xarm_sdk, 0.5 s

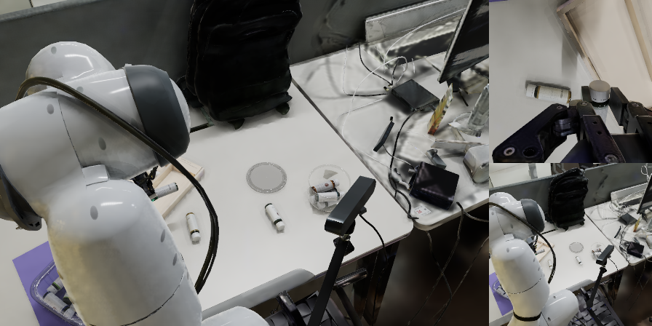R 534 -90 131, 3 -18 -98, 100 4 2, 22. Camera -171 6 1002, 59 -30 -75, -44 -90 0
arm.set_servo_cartesian([533.8, -90.0, 131.4, 178.9, 10.5, 92.0])
arm.set_gripper_position(221)

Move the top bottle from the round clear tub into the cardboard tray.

arm.set_servo_cartesian([552.9, -24.5, 84.0, 180.2, 13.3, 93.9])
arm.set_gripper_position(119)
